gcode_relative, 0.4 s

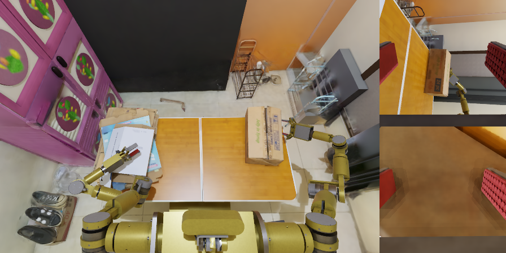R 641 -549 87, 55 55 -63, -77 3 -64, 81. L 435 371 244, 65 -75 -15, 4 -16 99, 81. Camera 54 49 1323, 43 2 -90, 0 -100 -2

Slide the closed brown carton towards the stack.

T1 G91 G1 X-0.7 Y15.9 Z-1.7 A0.5 B0.1 C2.1 S82.9
T2 G91 G1 X13.5 Y-15.3 Z-0.6 A1.7 B-0.3 C-1.3 S83.0
